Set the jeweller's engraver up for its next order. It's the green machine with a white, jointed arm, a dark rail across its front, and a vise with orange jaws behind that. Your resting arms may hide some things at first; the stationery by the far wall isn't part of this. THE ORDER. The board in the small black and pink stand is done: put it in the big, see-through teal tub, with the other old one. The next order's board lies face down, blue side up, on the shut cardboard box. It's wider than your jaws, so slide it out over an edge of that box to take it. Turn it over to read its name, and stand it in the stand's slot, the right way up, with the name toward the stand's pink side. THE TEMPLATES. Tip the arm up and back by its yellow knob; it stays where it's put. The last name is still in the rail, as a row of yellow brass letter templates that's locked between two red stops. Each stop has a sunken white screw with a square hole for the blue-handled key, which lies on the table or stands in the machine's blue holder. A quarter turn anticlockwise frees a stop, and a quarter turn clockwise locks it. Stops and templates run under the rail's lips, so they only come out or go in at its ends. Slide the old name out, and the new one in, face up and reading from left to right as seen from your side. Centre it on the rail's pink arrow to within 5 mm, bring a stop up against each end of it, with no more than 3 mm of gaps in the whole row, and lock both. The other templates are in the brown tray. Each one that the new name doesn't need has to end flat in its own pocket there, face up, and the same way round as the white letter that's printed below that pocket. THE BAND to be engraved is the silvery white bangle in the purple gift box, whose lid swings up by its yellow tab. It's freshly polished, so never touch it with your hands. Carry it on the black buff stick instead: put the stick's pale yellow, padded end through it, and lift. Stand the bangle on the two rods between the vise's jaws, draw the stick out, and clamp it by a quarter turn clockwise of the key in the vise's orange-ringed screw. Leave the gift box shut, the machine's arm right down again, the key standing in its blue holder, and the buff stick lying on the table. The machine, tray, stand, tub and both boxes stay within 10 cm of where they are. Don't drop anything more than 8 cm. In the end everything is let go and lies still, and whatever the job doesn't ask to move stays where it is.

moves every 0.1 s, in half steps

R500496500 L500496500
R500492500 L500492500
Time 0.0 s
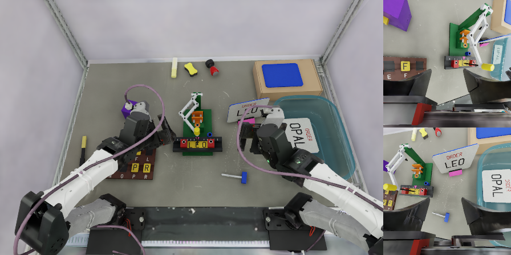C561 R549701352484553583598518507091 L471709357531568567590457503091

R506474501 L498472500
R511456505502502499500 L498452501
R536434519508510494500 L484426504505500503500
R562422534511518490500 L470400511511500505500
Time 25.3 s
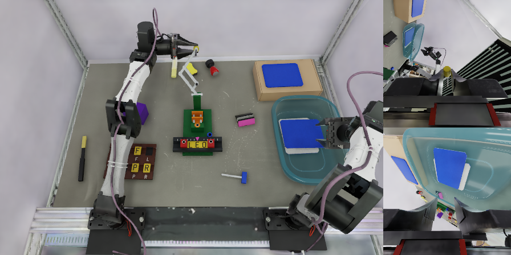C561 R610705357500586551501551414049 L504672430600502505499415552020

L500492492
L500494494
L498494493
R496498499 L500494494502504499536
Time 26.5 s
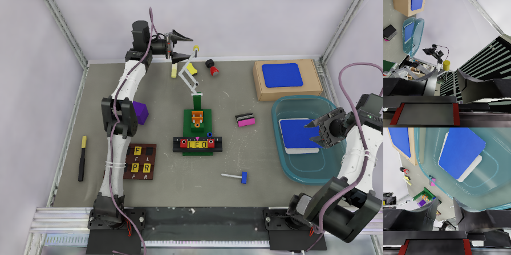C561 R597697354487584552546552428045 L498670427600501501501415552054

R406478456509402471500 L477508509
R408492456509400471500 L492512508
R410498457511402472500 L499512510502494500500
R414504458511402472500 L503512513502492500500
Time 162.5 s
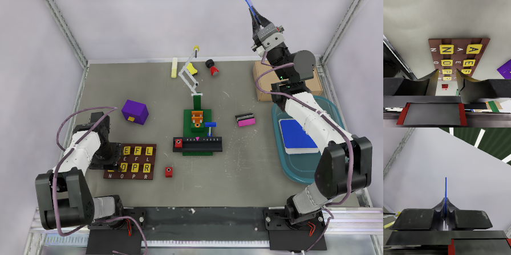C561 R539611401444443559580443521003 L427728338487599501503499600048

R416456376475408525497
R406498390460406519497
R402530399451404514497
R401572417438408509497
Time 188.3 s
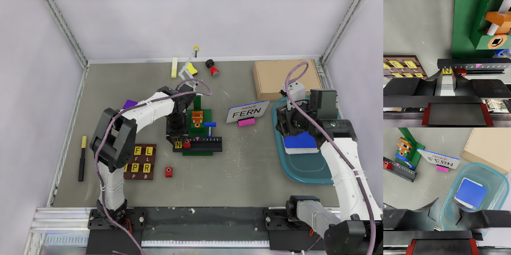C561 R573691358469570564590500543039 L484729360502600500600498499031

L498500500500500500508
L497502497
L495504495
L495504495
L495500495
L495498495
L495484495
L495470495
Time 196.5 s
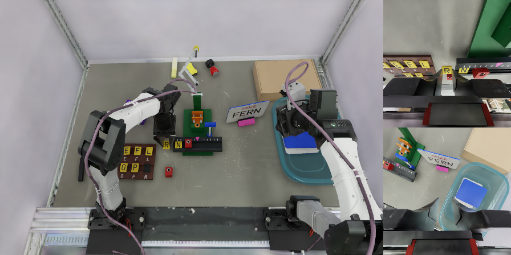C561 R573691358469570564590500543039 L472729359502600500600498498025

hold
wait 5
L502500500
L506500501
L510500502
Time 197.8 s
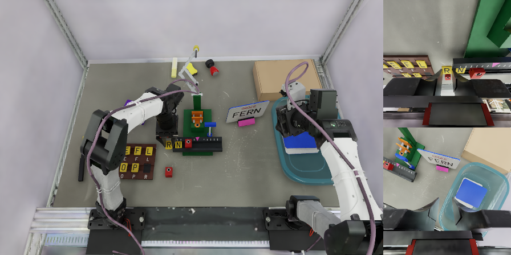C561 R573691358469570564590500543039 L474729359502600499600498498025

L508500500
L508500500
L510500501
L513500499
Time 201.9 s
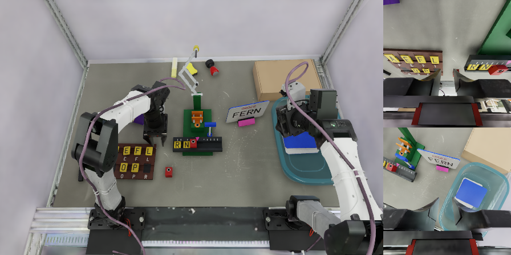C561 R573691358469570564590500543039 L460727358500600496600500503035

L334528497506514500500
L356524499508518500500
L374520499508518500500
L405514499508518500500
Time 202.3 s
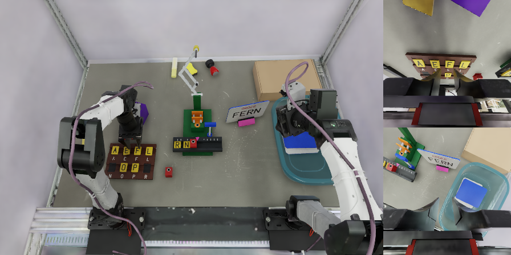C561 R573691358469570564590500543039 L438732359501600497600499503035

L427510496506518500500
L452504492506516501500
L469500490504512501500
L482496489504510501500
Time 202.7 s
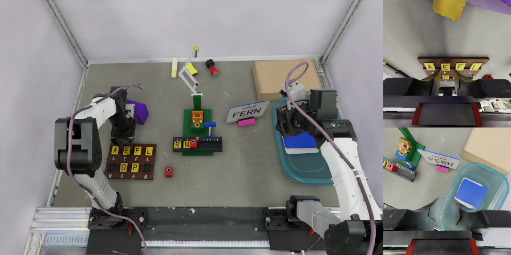C561 R573691358469570564590500543039 L432733359501600499600499498035

L486496488502506500500
L487494486
L489494487
L489494487
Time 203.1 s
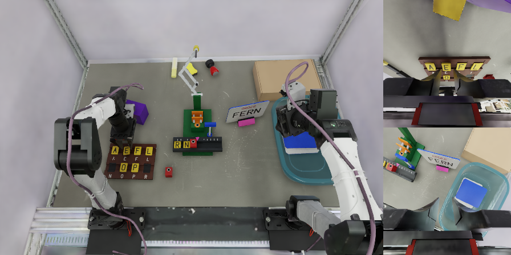C561 R573691358469570564590500543039 L431733359501600499600499497035

L491494487
L494496492
L499500496
hold
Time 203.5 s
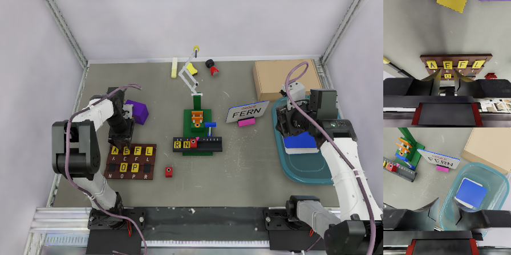C561 R573691358469570564590500543039 L430732358501600500600499496035

L500504498
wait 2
L500504498500498500500
L503508497500494500500
L503516495500492500500
L502522499500490500500
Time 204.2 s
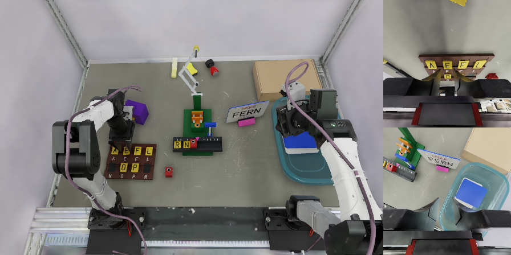C561 R573691358469570564590500543039 L430734357501600499600499496035

L504522501502492500500
L503522505502494500500
L503520505
L502518507
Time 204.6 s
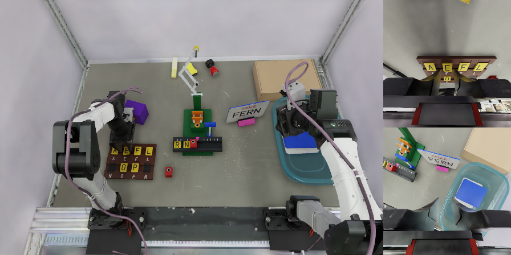C561 R573691358469570564590500543039 L430735357501600500600499498035

L503514505
L501512502
L502512500
L502512499496496499500
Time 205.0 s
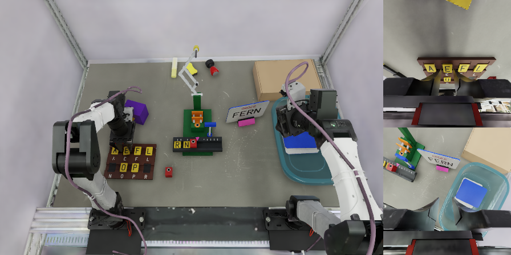C561 R573691358469570564590500543039 L430736357501600501600499498035

L502512499496496499500
L502510499
L502508499
hold
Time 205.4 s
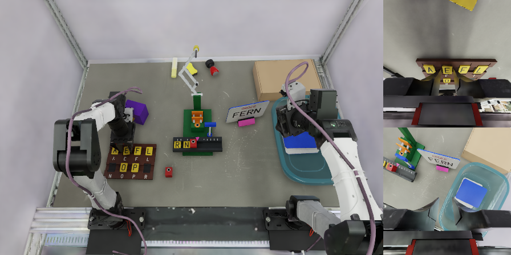C561 R573691358469570564590500543039 L430737357501600500600499499035

hold
hold
hold
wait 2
L499500498500500500480
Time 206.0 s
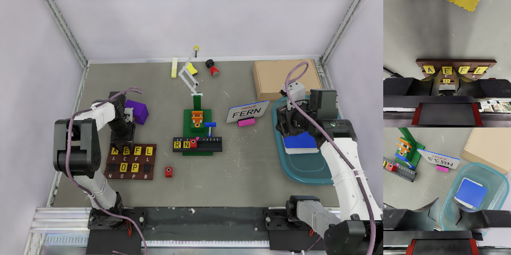C561 R573691358469570564590500543039 L431737357501600500600499500032

L499500498500500500480
L499500498500500500485
L500500498500500500490
L500500498500500500490
L500500498500500500490
L500496498
L500492498
L500476498
L500460498
L513444499
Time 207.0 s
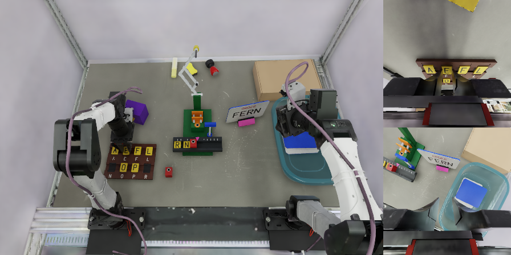C561 R573691358469570564590500543039 L431737357501600499600499500025

L525428500
L561424505
L595426516506500500490
L631438519509500498490
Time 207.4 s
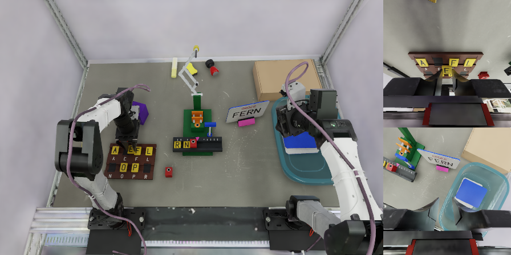C561 R573691358469570564590500543039 L439731356501600497600499498025

L650452519507496498490
L642472517507492498490
L628492516502490499490
L598504512500488500490
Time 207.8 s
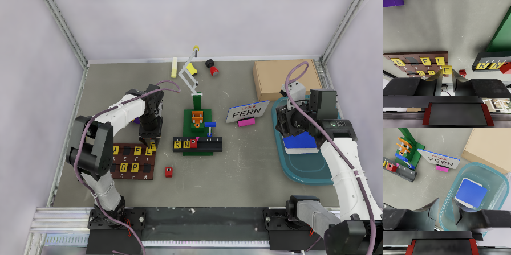C561 R573691358469570564590500543039 L461729357501600498600499495025

L579504516502488499490
L560496517505490497490
L548490520507492498490
L538486522507494496490
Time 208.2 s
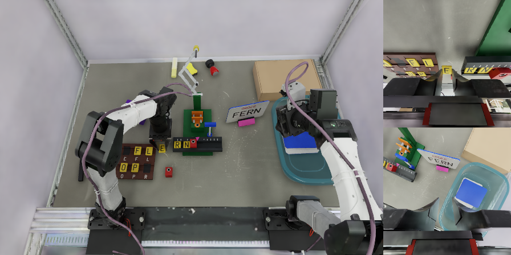C561 R573691358469570564590500543039 L468731356500600496600500499025

L531486522507496496490
L524486520507498498490
L519484521507498498490
L517484521507500498490
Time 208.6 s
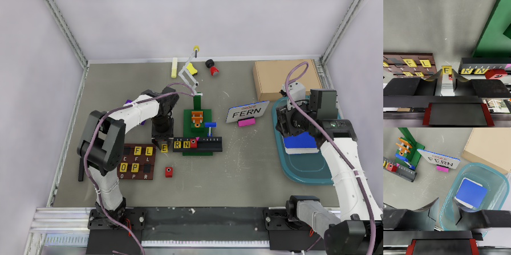C561 R573691358469570564590500543039 L470731357500600497600500500025

L515484520507500498490
L514484520507500498490
L513486516507500498490
L506492508
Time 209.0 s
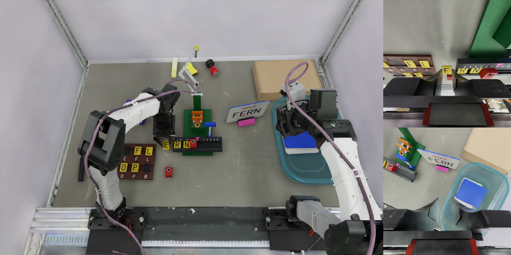C561 R573691358469570564590500543039 L472729359502600500600498500025

hold
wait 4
L502500500
L504500499
L508500500
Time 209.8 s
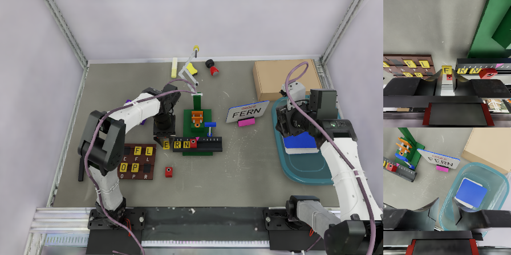C561 R573691358469570564590500543039 L472729359501600500600499500025

L512500501
L514500501
L513502499
L509504496
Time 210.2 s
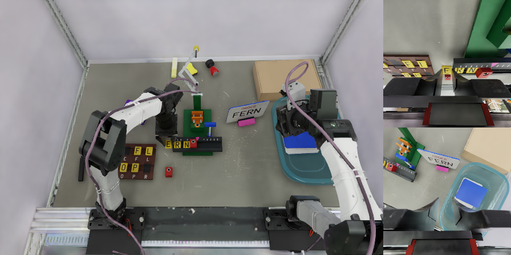C561 R573691358469570564590500543039 L474729360502600501600498500025

L507506496
L507504498
L509504498
L509504498
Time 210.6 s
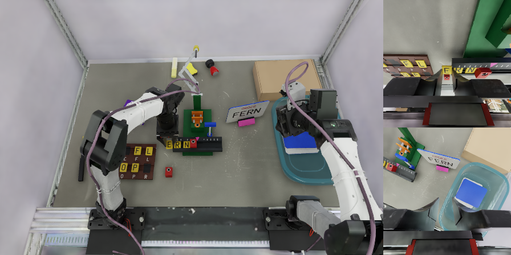C561 R573691358469570564590500543039 L475729359501600501600499500025

L513504499
L517504498
L517504498
L516504500
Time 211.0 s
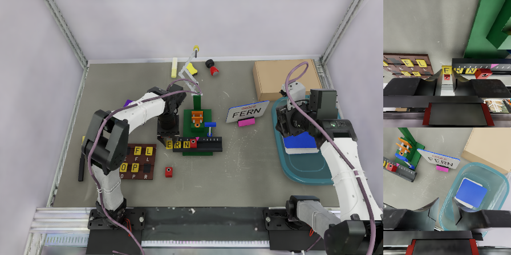C561 R573691358469570564590500543039 L475729359499600501600501500025

L516504500
L516504500498502493490
L516504500500502494490
L516504500500502494490
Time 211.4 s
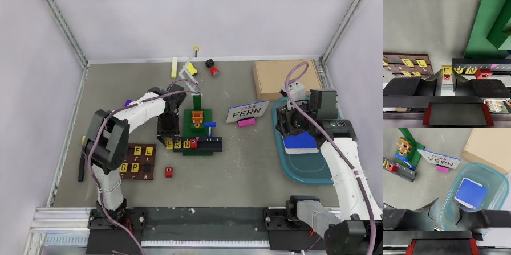C561 R573691358469570564590500543039 L475729359498600500600502500025

L516504500500502494490
L515502500500500494490
L515502500500500494490
L513500499
L513500497
L511500497
L511500497
L511500497
L511500497
L511500497
L511500497
L509500496
L509500496
L509500496
L509500496
L509500496
L509500496
L507500498
L505500497
L499500498
L492500498
L486500497
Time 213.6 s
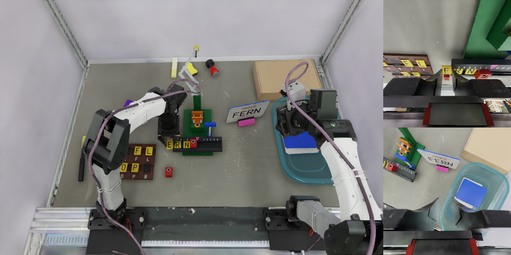C561 R573691358469570564590500543039 L475729359498600500600502500025

L480500497
L478500497
L476500496
L476500496
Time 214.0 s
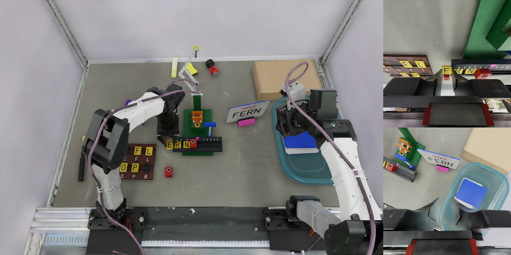C561 R573691358469570564590500543039 L475730359501600499600499501025

L476498496
L476498498
L476498498
L476498498
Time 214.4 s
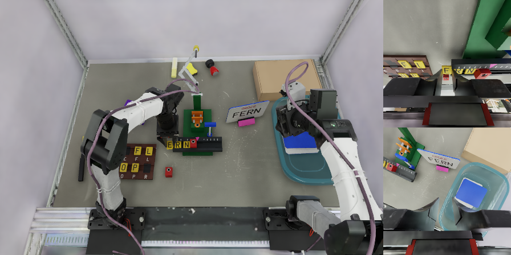C561 R573691358469570564590500543039 L475730359504600499600496501025

L478498497500502506490
L478498498500502508490
L480498499499502510490
L479498501502500509490
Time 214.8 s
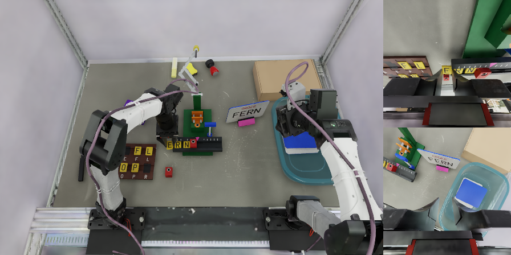C561 R573691358469570564590500543039 L475730359505600500600495500025

L481498501502500509490
L481498501502500509490
L483496502502500509490
L485496500500500508490
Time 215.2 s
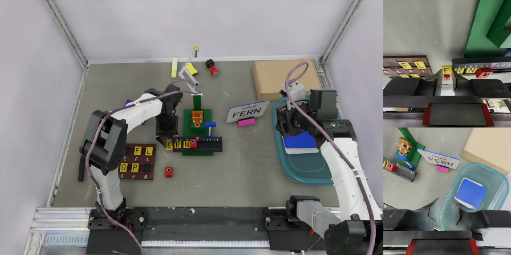C561 R573691358469570564590500543039 L474730359504600499600496499025

L489496501500498506490
L491496502
L494496500
L499496504
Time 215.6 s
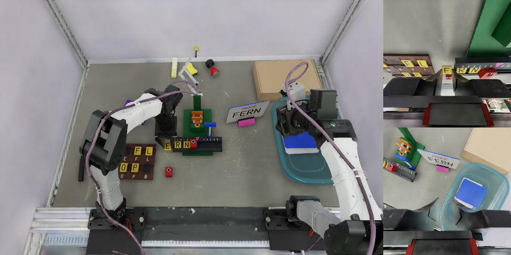C561 R573691358469570564590500543039 L473730358501600498600499499025

L502498507
L504498507
L506498508
L506498508
L506498508
L504498507
L504498507
L505498505
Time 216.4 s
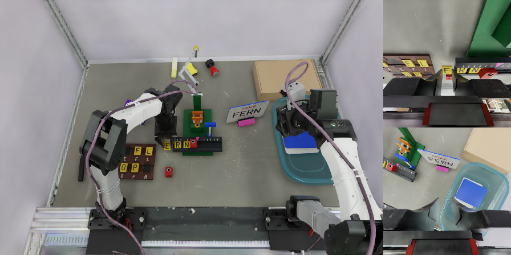C561 R573691358469570564590500543039 L473729358501600499600499499025

L505498505
L503500503
hold
hold
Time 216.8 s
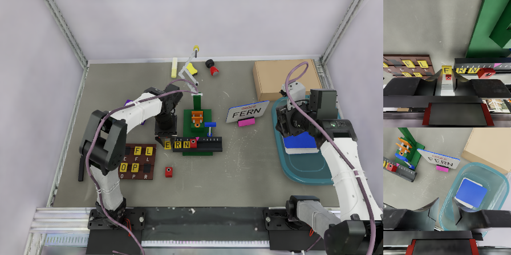C561 R573691358469570564590500543039 L473729359501600500600499499025

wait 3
L500500498
L502500499
L504500499
L509500498
L511500499
L511500499
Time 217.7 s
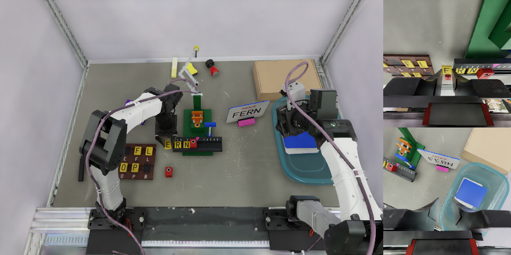C561 R573691358469570564590500543039 L473729360501600500600499501025

L513500499
L513502497
L517502496
L518504494
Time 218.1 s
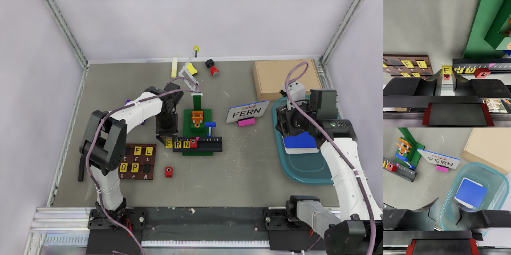C561 R573691358469570564590500543039 L474728360502600502600498502025

L517506492
L517508492
L515510491
L512512493495504503490
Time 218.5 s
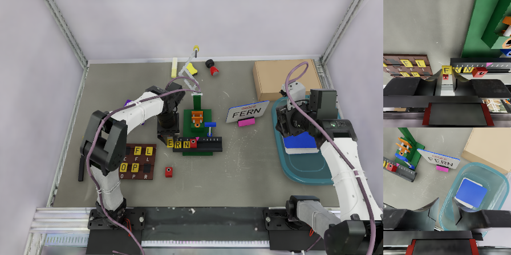C561 R573691358469570564590500543039 L476727360502600502600498501025

L508512492495504503490
L506514493495504503490
L506514493495504503490
L506514493495504503490
L503512495495502503490
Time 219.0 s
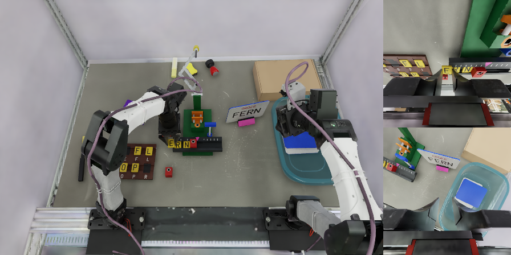C561 R573691358469570564590500543039 L477728360502600502600498500025

L501510494
L500510494
L500512494
L500510494
L500510494
L500510494
L500510494
L500510494
L500510494
L500510494
L497510495
L495510495
L489510495
L483510496
L477510494
L470510495
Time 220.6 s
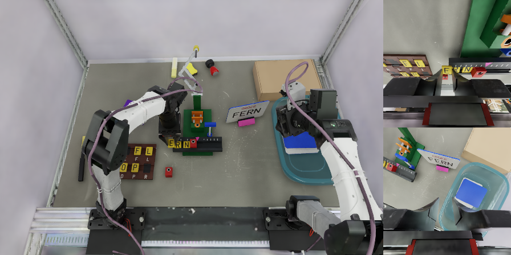C561 R573691358469570564590500543039 L477728360501600501600499500025

L471510493
L469510490
L471510491
L471510491
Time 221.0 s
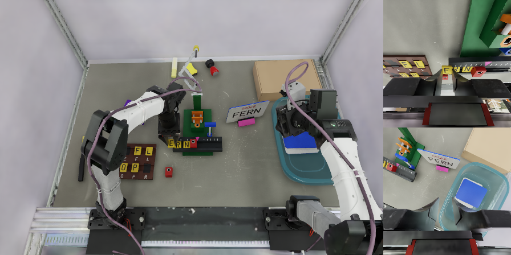C561 R573691358469570564590500543039 L477728360504600501600496500025

L471510491
L471510491
L471510491
L471510491
L471510491
L471510491
L471510491
L471510491
L471510491
L471510491
L471510491
L469510490
L467512492
L465512491497500505490
L461512490497500505490
L459512490498500508490
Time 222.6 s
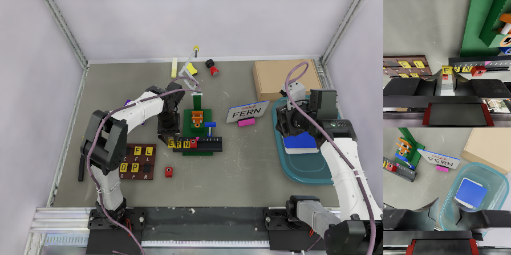C561 R573691358469570564590500543039 L477728360505600501600495499025

L457514489498500508490
L457514489498498510490
L457512489498498510490
L457512489497498512490
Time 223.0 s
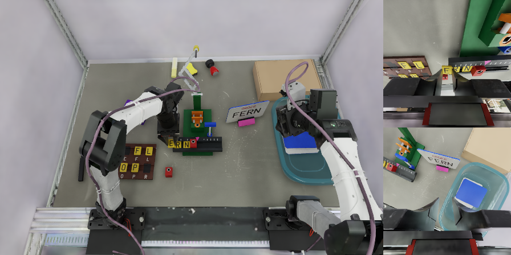C561 R573691358469570564590500543039 L477728360507600501600493499025

L457512489497498512490
L457512489497498512490
L457512489497498512490
L457512489497498512490
L457512489497498512490
L457512489497498512490
L457512489497498512490
L457512489497498512490
L457512489497498512490
L457512489497498512490
L500500500500500500490
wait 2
L495500503
L493500502501498504490
L492498500500498506490
L486496499501496511490
L479494495500496515490
L468496496500496515490
L458496496501496513490
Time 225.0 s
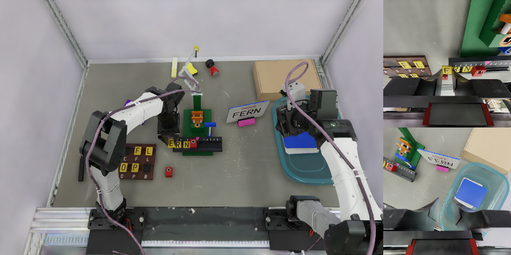C561 R573691358469570564590500543039 L477728360505600502600495500025

L453500497501496513490
L450506494499498512490
L456508493499498510490
L463510493501498511490
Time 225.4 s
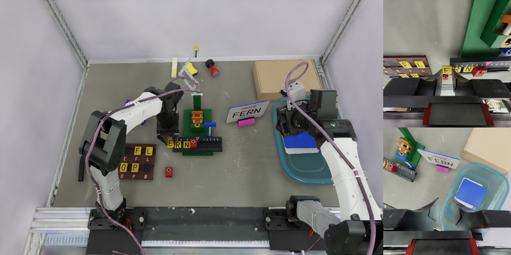C561 R573691358469570564590500543039 L476728360505600502600495500025

L467510492501500511490
L469512492501500513490
L469510492499500512490
L469510492499500512490
L469510492499500512490
L469510492499500512490
L471510493499500512490
L469510492499500512490
L471510493499500512490
L471510493499500512490
L469510492499500512490
L471510493499500512490
L471510493499500512490
L469510492499500512490
L471510493499500512490
L479508495500500508490
L492502498500500502490
L500500500500500500490
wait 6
L496502499
L494504499
L490506498
L487508495
L485510494
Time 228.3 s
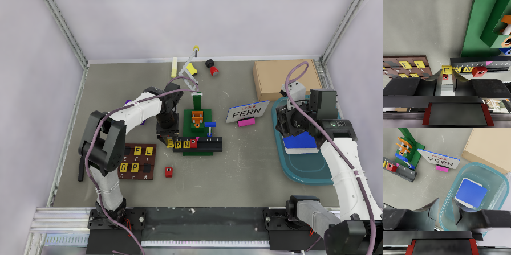C561 R573691358469570564590500543039 L476728360506600502600494501025

L483512494
L481512493
L483512494
L481512493
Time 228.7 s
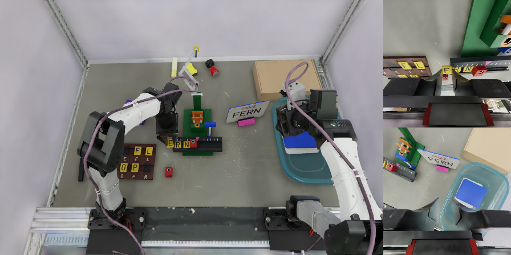C561 R573691358469570564590500543039 L476728360508600503600492501025

L483512494
L481512493
L481512493
L481512493
L481512493
L481512493
L481512493
L481512493
L481512493
L481512493
L481512493
L481512493498500510490
L479512493497500512490
L479510493496500516490
L479510493496500517490
L479510493496500517490
L477510494496498517490
L477510494498498516490
